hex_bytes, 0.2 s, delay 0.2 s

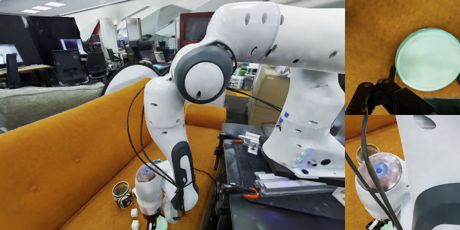R -111 714 297, -3 100 -2, -2 -2 -100, 85. Camera 732, -2 48 88, 100 4 0

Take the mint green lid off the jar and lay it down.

800800800800800800000
